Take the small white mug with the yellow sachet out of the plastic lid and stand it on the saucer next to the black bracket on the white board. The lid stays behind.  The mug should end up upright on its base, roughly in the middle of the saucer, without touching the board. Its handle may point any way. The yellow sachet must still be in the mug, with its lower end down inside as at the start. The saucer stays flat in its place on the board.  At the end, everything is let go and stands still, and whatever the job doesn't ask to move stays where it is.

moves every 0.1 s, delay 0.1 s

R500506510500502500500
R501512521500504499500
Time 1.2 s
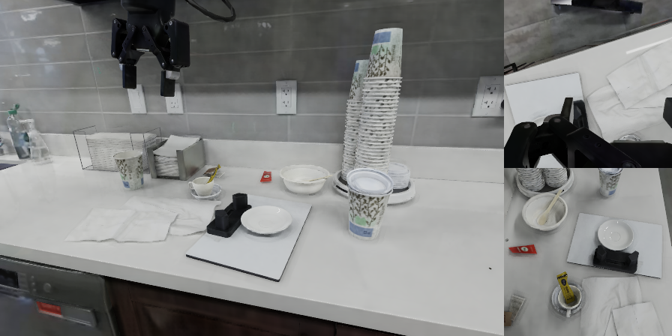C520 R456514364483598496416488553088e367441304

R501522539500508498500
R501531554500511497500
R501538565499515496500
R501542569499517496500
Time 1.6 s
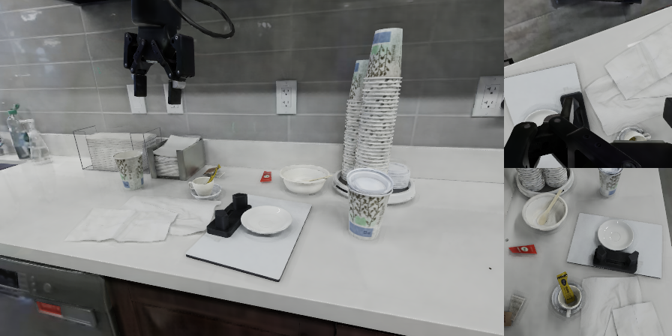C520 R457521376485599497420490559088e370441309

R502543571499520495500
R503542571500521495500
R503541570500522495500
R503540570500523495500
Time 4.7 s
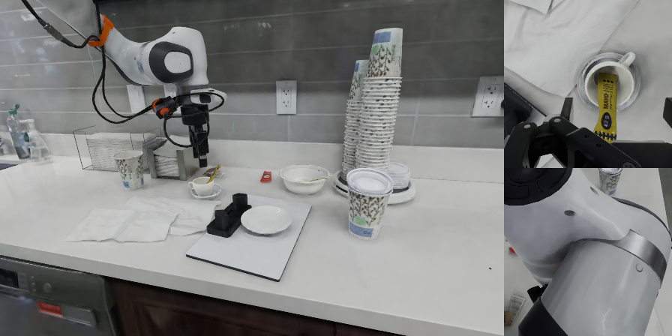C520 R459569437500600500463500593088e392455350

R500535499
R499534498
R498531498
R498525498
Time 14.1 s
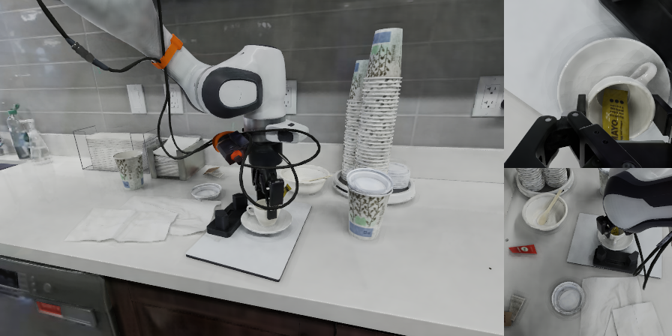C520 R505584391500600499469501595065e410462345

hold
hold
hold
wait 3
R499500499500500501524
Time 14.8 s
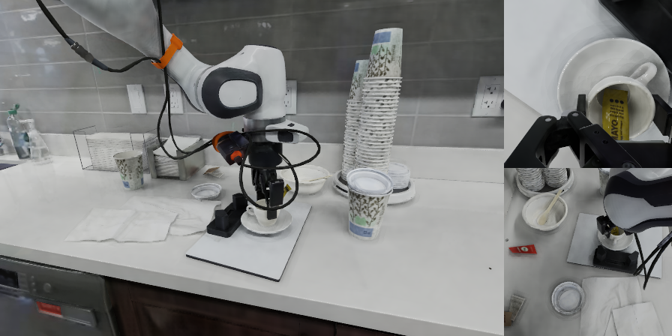C520 R505584391500600500469500595065e410462345

R499500499500500501524
R499500499500500501524
R500499500500500500516
R502497501500500500507
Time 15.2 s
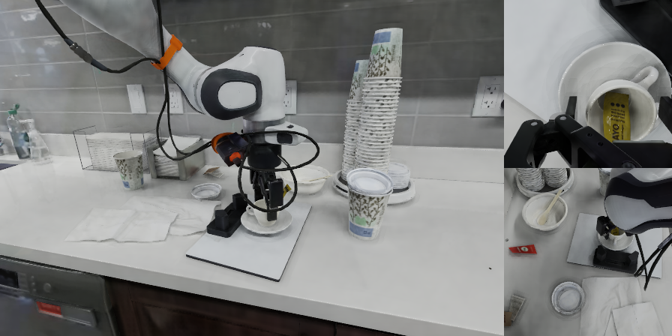C520 R504584391499600499469500595085e410462345

R502497502
R502497502
R502497501
R502498501
R502499501
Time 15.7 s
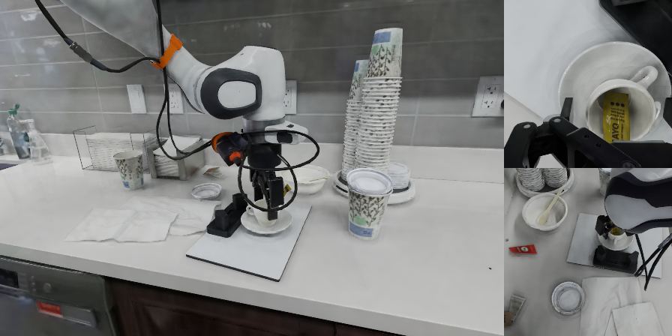C520 R504584391500600500469500595088e409462345

hold
hold
R500490500
R500480500
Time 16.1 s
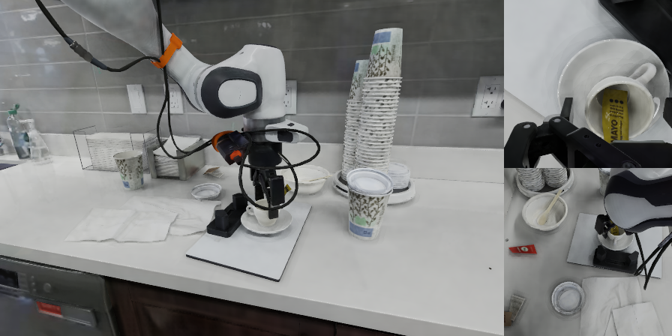C520 R504583391500600500469500595088e409461345

R500463499
R499450498
R499446496
R499446494
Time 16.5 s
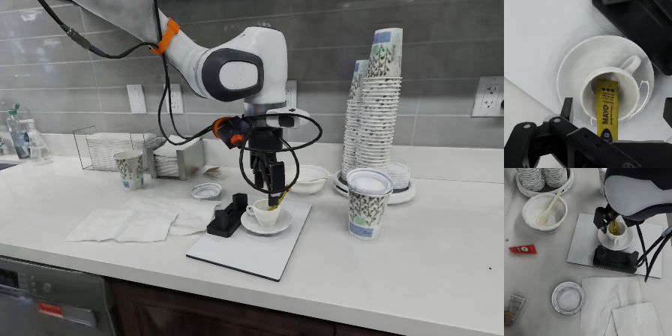C520 R504572393499600502468498595088e407459342

R500456493
R500465492497500499500
R501480492497501499500
R502492493497501498500
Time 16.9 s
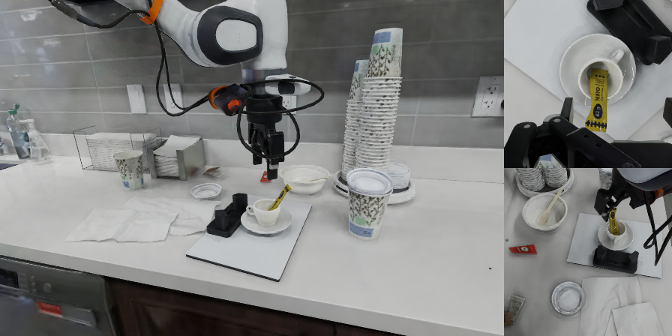C520 R504560393498600503468497595088e404455339

R502499493496501498500
R502502493496501499500
R502502493496501499500
R502502493496501499500
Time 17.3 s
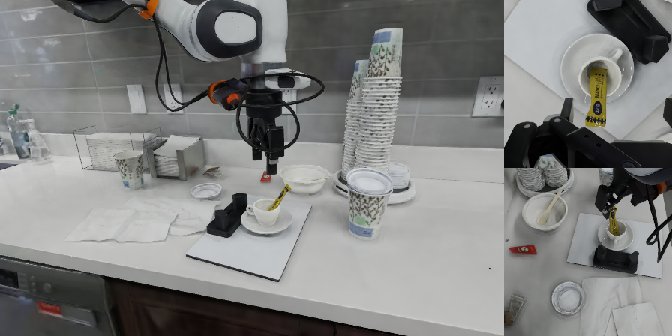C520 R504558392498600503468497595088e403455339

R502502495497501498500
R501502497498501499500
R500502500
R500502500
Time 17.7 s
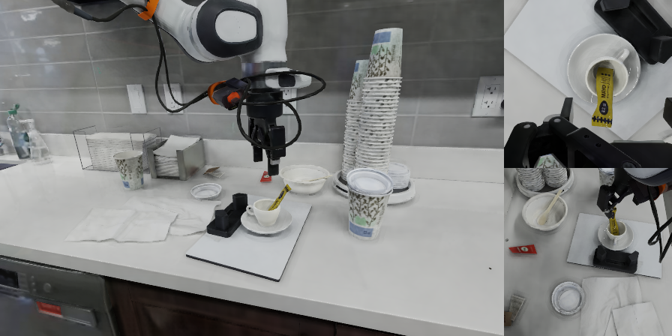C520 R504558391499600500468499595088e403455339

R500502500
hold
hold
hold
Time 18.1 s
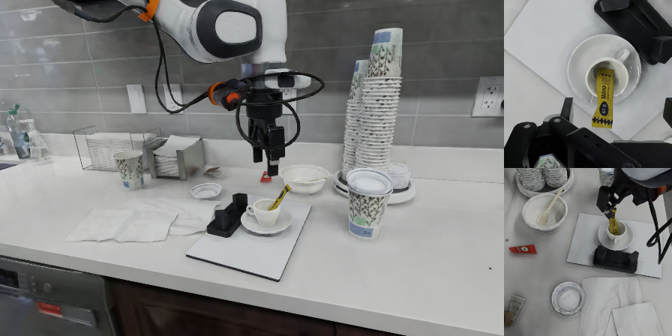C520 R504559391499600500469500595088e403455339

hold
hold
hold
hold
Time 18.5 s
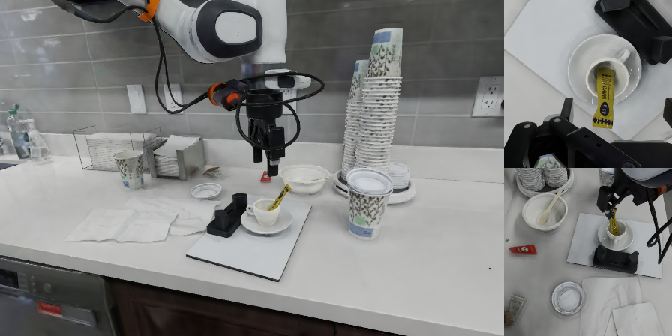C520 R504559391499600500469500595088e403455339

hold
hold
hold
hold
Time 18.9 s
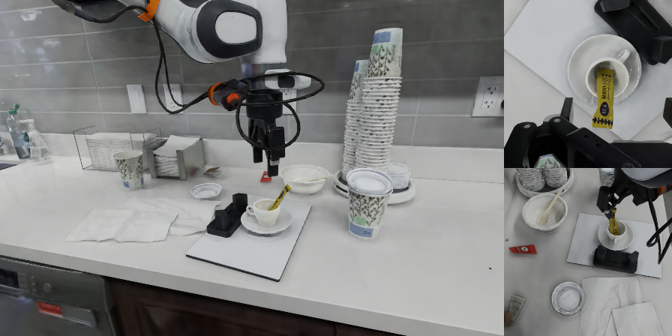C520 R504559391499600500469500595088e403455339

hold
hold
hold
hold
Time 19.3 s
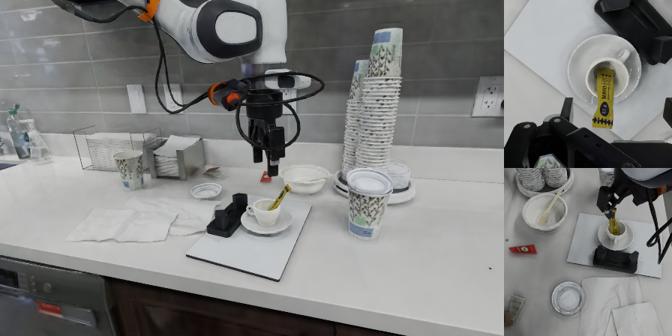C520 R504559391499600500469500595088e403455339

done
